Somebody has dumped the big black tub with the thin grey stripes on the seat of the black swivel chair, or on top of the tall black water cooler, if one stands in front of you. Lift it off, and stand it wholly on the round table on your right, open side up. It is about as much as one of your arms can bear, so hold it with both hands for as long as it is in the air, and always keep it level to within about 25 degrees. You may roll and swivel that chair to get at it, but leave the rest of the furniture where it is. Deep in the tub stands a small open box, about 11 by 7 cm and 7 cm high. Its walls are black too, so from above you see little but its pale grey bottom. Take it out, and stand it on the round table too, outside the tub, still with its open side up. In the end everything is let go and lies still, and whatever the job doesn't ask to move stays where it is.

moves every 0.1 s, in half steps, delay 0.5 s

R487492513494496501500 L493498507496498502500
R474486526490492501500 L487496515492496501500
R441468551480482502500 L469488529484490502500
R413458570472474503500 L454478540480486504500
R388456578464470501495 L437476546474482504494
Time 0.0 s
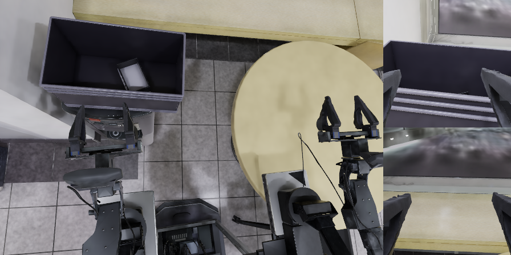C575 R621619296492490599600498507081 L475625285490498599599496510082

R374458577462470500495 L429476552470482503494
R363462570460470500494 L419478549466480503494
R358466561460472496500 L417478547465482505500
R354472553463476492495 L416478540466484503495
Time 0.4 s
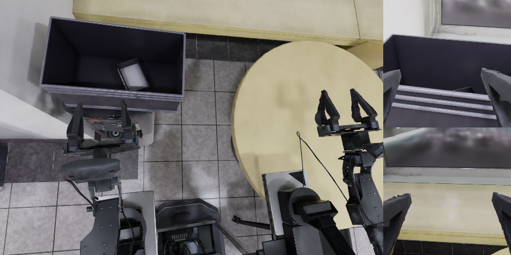C575 R611616305482505598598501518080 L470625290485510598599498516080

R353476545463480490500 L418478539466486499500
R352480536465488489495 L422482537464492497495
R353484530465494487500 L426480537464498495500
R352488518471506485494 L436480538469508491494
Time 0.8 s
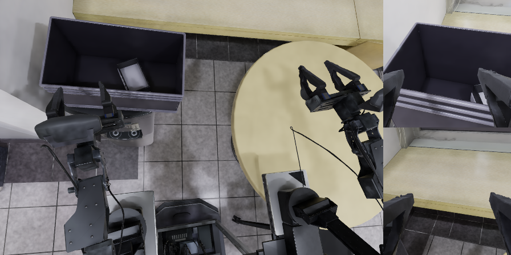C575 R588613318466531589594508533073 L457624298474532591597505526073

R352490510473514483500 L444478539473514487500
R356494493481526484494 L454474538479522488495
R359496479485536485500 L462470537483528486500
R376498456493540489495 L469464529489528489495
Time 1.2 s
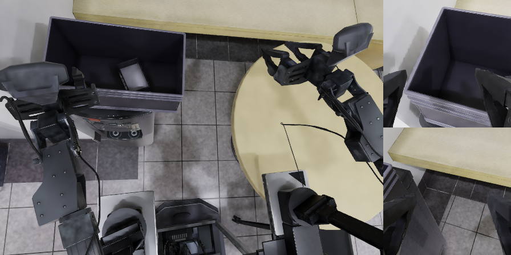C575 R565614325463553577592511537069 L445625304472552581596509528068

R391498438499542494500 L474464524495528491500
R425488441504534498500 L480466516499522494500
R453484447506526501500 L483468508502516496500
R483472470506514505500 L490468503504508500500
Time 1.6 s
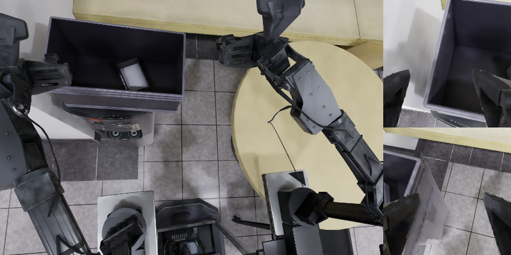C575 R538619326481570569598505521062 L437625311487568572599505513062

R501464488505508507500 L494468499506502503500
R508458499507504507500 L498470500508502503500
R508460499507502507500 L498470500508500503500
R508462499505502507500 L498472498506500503500
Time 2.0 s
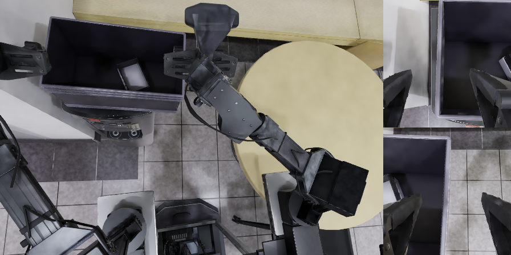C575 R521626315501573569600499500059 L433624315502572569600499498058

R508462499505502507500 L498472498506500505500
R508464499505502507500 L498476498506500503500
R506474499504500504500 L498482498
R504480496 L498486498
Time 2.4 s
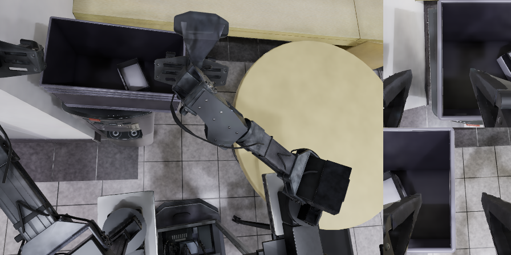C575 R520626315502572569600498498059 L433624315503572569600498497058

R502486498 L502490498
R500494498 L502494500
hold
hold
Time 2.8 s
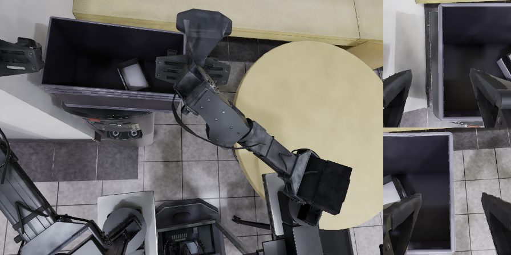C575 R521622315502571570600500497059 L433621315503571571600499497058

hold
hold
hold
R499514508498500500495 L500516500494500501500
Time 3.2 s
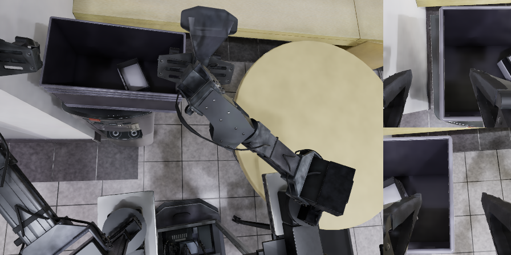C575 R521621315501571571600501497059 L433620315502570571600499497058

R499532516494500499495 L500532502490500501500
R501564534488500499490 L501564506478500500489
R505596551482502498492 L503594510468500499489
R508626567480502496487 L505616513464500499485
R509638571478502494491 L503624512462500498491
R506630565480502494489 L503620510468498497490
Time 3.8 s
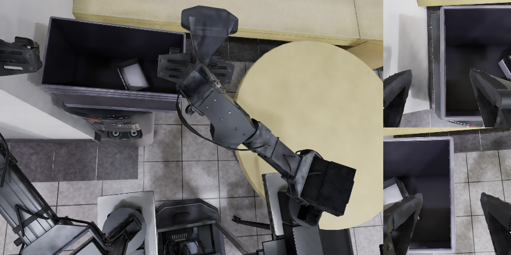C575 R520621315499571570600503499055 L432621314501571570600501498058

R505618555484502495493 L505612507474500498494
R504594543488502497493 L506590503484500499494
R505574535492500497500 L504574500488500499500
R504552520494500497490 L504550498492498497490
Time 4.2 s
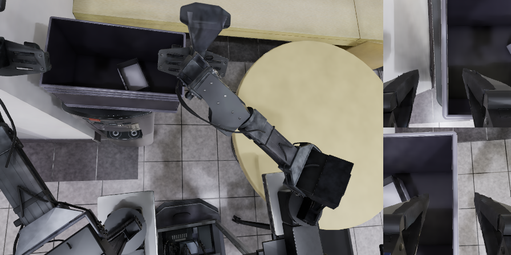C575 R521638325498578563600504498039 L432639316500584555600501498039

R505536511496500496491 L506534497492500497491
R507528507496502496495 L508524497494500497495
R508528505496500496500 L508520497
R508526505496500496500 L506520497
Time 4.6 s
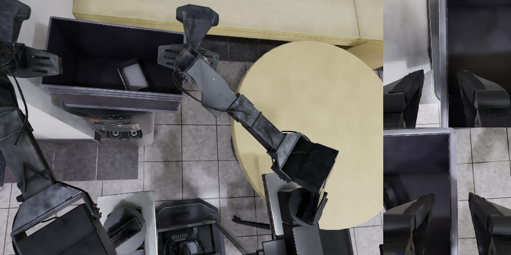C575 R521649331498581559600504497031 L432650318500587548600501498032

R508526505496502496500 L506520497
R508518505496502496477 L506514497496500498477
R506514503498502498477 L504510498498500498477
R502502502500500500489 L500506498498500500490
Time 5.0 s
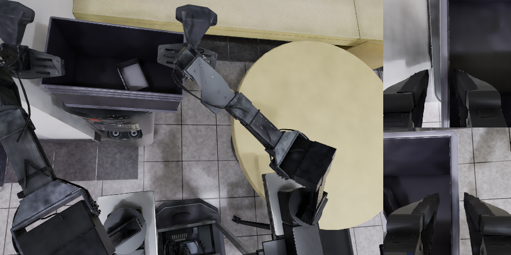C575 R520651332498581559600504498023 L431652318500588548600501498024

R504502502 L496506496498498500494
R506502503 L496504496498498500494
R506500503 L496504496498498500494
R504502502 L496504496
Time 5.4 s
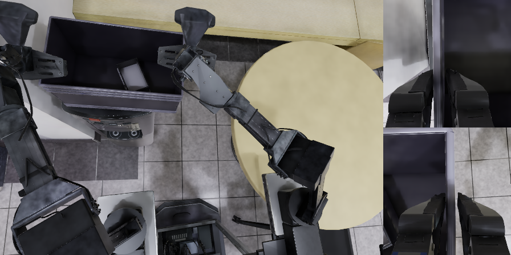C575 R521654332499582558600502498004 L433653318501588547600500497006

L496504496
L496504498
L496504498
L496504498
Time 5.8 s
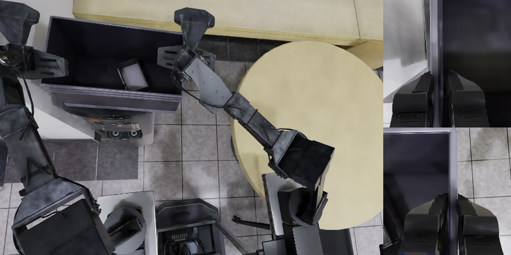C575 R521654332499581558600502498004 L433653318501589547600500497007

L496504498
L496504498
L496504498
L496504498
L496504498
L496504498
L496504498
L496504498
R504486498 L500488496
R503470494 L505470494
R523444490 L519444490
R535420487 L533418487
R578418485 L577416489508502503494
R618428487508502505496 L615422493514502505494
R644444487508500505496 L643444491514502503494
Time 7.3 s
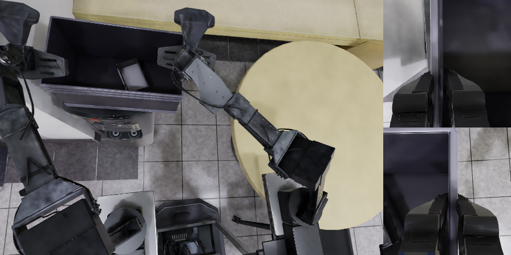C575 R522654331501582557600501498004 L434653317502590544600499498007

R652460486506500505496 L650460490512502503494
R650470486506500505496 L650468488510502503494
R648474484506500505496 L648470488510502501494
R648476486508500505496 L646470486510502501494
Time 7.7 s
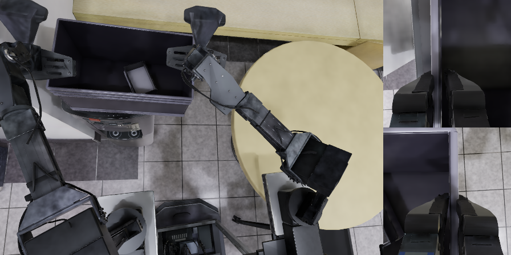C575 R536647328502583556600500498004 L449647314502591542600498498007

R646476486508500505496 L646474486510502501494
R646480486506500505496 L646476486508502501494
R646484486506500505496 L646478487508502501494
R644492485506500503496 L644486487508502501494
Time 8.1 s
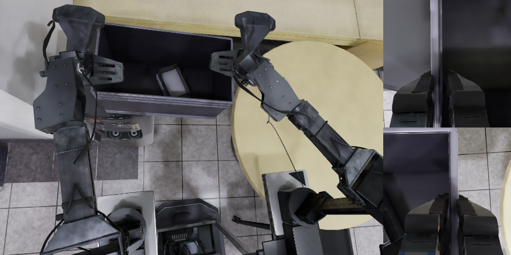C575 R564645326502583556600500498004 L476645311502591542600498498007

R642498487506502503496 L642494487508502501494
R640510489506502503496 L642506489506502501494
R642518489506502503496 L639510491506502501494
R640526489506502503496 L639518491506502501494
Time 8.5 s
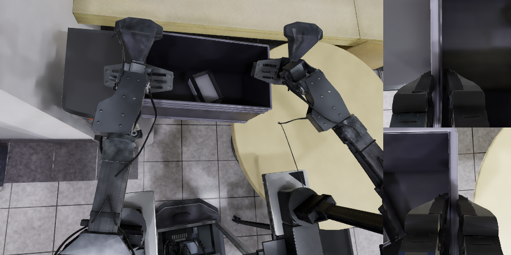C575 R588645323501583556600500498004 L501645308502590543600498498007

R637532491506502503496 L637524493506502501494
R633542492508502503496 L633534492506502501494
R631550494508502503496 L629540492506502499494
R627558494508502503496 L625550492506500499494
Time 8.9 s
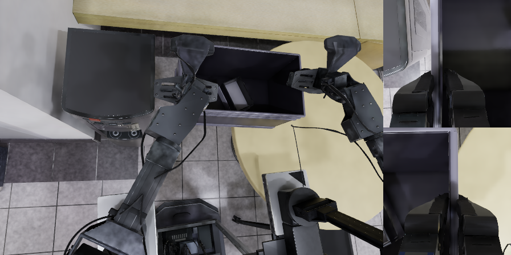C575 R614648319502583556600499499004 L527649303503590543600498499007

R625568496506504503496 L623556493506500499494
R623576495 L619562493506500499494
R619580497504504500496 L617564493506500499494
R621580495 L615566493
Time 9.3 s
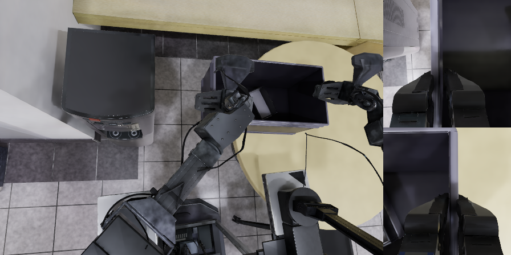C575 R642658315501582557600498500004 L555660299503590543600498499007

R621582495 L617566493
R623582493 L617566491
R623578497504502500496 L619566491504500498494
R616568503 L613556494504498496494
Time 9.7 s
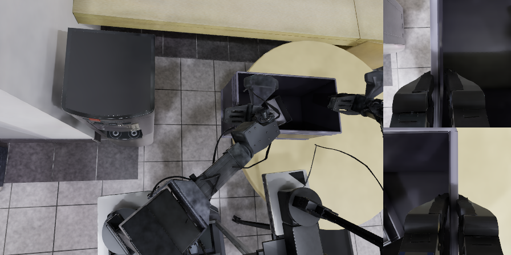C575 R661671312502582557600498500004 L574673295503590543600497500007

R608564506 L605552494
R596560509 L591546498504498496494
R585560510 L580546499504498496494
R569568510 L564552502
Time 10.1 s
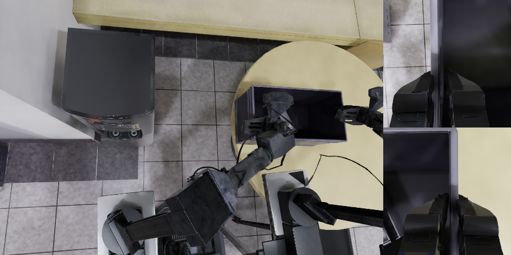C575 R682688307502582557600498500004 L595690291502590543600498499007

R559572512504502498496 L554556503
R539568514 L536552505
R527560517506502499496 L523544508
R516542520506502499496 L513522511
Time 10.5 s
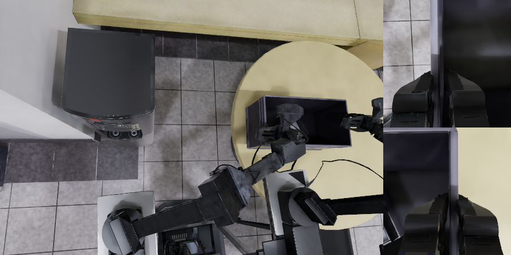C575 R699701305502583556600498500004 L612704288503590544600497500007

R510526521506502501496 L507506513
R508516523 L505494513504498498494
R506514523506502501496 L503490512
R502518520 L501498512504498500494
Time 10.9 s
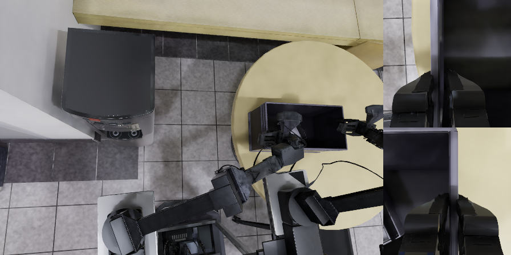C575 R706717303502583556600498500004 L618720286502590544600498500007

R500518518 L499502510
R500512518 L495502512
R496508518 L495500510
R496506518 L493500509
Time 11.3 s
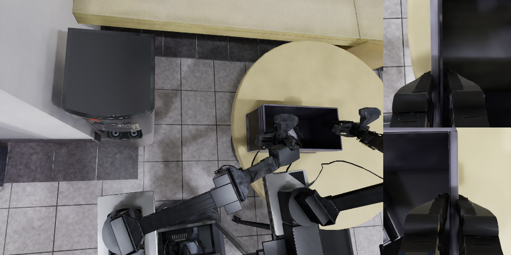C575 R707722304502582557600499499004 L619723287502589545600498500007

R497508516 L495498510
R497508516 L495498510
R497508516 L495500510
R497508516 L495500508
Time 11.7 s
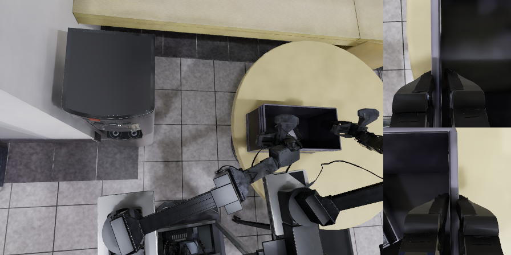C575 R707723304502582558600499499004 L619723287502589546600498500007

R497508516 L495500508
R497508516 L495498508
R497508516 L495498508
R497508516 L495500508
R497508516 L495500508
R497508516 L495498508
R497508516500498500533 L495498508498498500531
R497508516500498500533 L493500509498498500531
R496504518502498500524 L499490510500500500522
R494498518502498500506 L508478503
R493498513 L514480495
R493498509 L516480496
R493498507 L514480495
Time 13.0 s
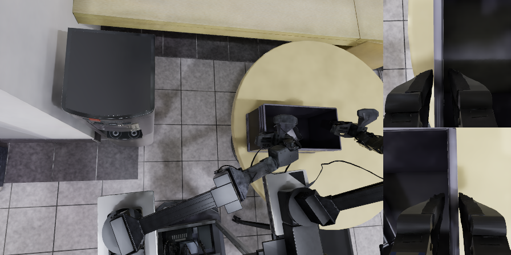C575 R708724304502582557600498498031 L617726288500590545600499501032

R496500504 L513482495
L508486499
L506488501
L504488504
